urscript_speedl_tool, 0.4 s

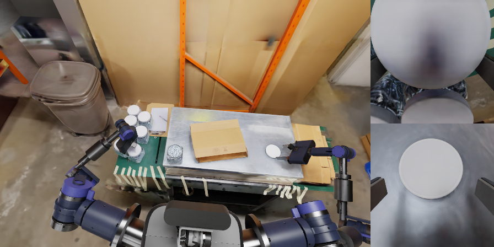R 609 1137 519, -46 81 36, 61 0 79, 90. L -336 1253 591, -1 100 0, -45 0 -89, 89. Camera 1360, 2 85 53, 100 -2 0

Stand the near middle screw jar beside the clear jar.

speedl(in_tool([0.000, 0.000, 0.000, 0.00, 0.00, 0.00]), a=5) # right
rq_move(0) # right
speedl(in_tool([0.051, -0.056, -0.215, 0.02, 0.05, 0.02]), a=5) # left
rq_move(119) # left
